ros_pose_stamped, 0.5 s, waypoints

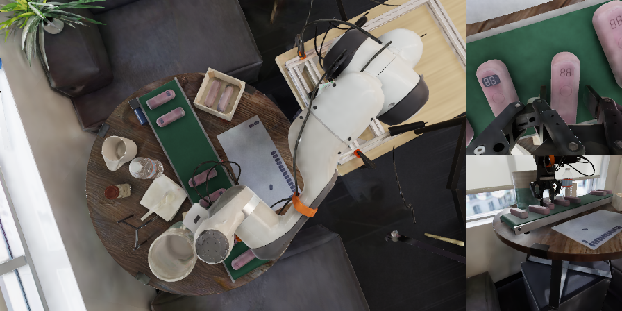R 609 199 59, -1 0 -100, 24 97 -1, 45. Camera 510 96 963, -3 -7 -100, -89 45 0
pose: {position: {x: 0.6093, y: 0.1992, z: 0.0591}, orientation: {x: -0.119, y: -0.993, z: 0.003, w: 0.003}}
gripper: {position: 0.0448}

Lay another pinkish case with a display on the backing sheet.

pose: {position: {x: 0.6068, y: 0.1976, z: 0.0614}, orientation: {x: -0.119, y: -0.993, z: 0.003, w: 0.003}}
gripper: {position: 0.0441}
